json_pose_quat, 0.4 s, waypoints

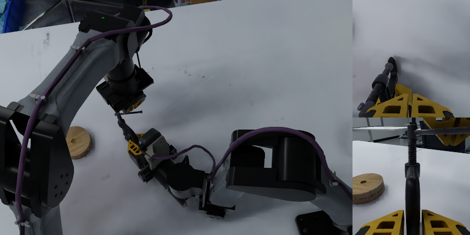R 264 114 56, 84 54 -7, 54 -84 -1, 13. L 325 110 122, -2 -4 -100, 46 -89 2, 0. Camera -59 79 806, 44 -8 -90, -19 -98 0
{"right": {"position": [0.264, 0.114, 0.056], "rotation": [0.194, -0.704, -0.202, -0.652], "gripper": 0.013}, "left": {"position": [0.325, 0.110, 0.122], "rotation": [0.014, 0.971, 0.238, -0.016], "gripper": 0.000}}

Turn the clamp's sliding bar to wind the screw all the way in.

{"right": {"position": [0.258, 0.116, 0.047], "rotation": [0.200, -0.706, -0.225, -0.641], "gripper": 0.000}, "left": {"position": [0.259, 0.126, 0.122], "rotation": [-0.008, 0.974, 0.217, -0.059]}}
